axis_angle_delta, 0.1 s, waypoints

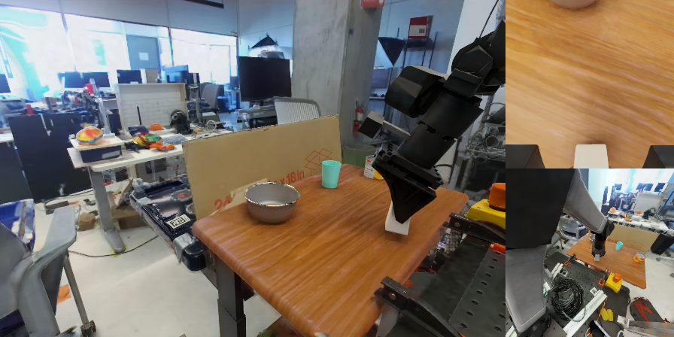R 409 -19 53, 38 18 -91, 43 -90 1, 28. Camera 250 420 274, 77 -55 -33, -58 -81 -1

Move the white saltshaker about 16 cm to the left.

position: -0.1 0.4 -1.8; rotation: 0.40 0.88 -0.27 1.3; gripper: 0.0
